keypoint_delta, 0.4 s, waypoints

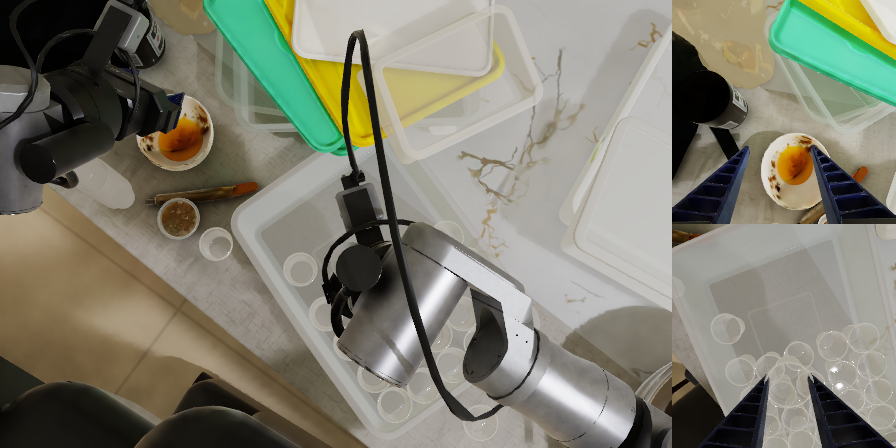R 48 846 82, -8 97 23, 95 0 31, 40. L -222 840 318, 27 81 52, 89 0 -45, 64. Camera 965, 0 99 17, 100 0 0

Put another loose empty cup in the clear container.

R432520560501500498491500502 L501501499495499503503499498
